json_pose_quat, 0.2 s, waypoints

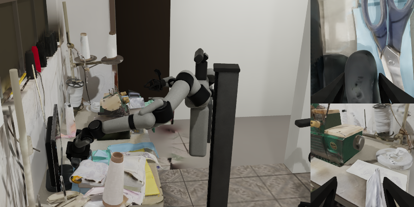R 393 -508 146, 73 68 -7, 69 -73 0, 61. L 586 364 51, 32 -35 -88, -93 -29 -23, 44. Base. Camera 20 1675 834, 14 -93 -34, -99 -15 0
{"right": {"position": [0.393, -0.508, 0.146], "rotation": [0.250, -0.680, -0.271, -0.633], "gripper": 0.061}, "left": {"position": [0.586, 0.364, 0.051], "rotation": [0.041, 0.766, -0.593, 0.243], "gripper": 0.044}, "base": [0.000, 0.000, 0.000]}

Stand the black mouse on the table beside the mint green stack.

{"right": {"gripper": 0.062}, "left": {"position": [0.584, 0.347, 0.082], "rotation": [0.042, 0.782, -0.572, 0.243], "gripper": 0.033}}
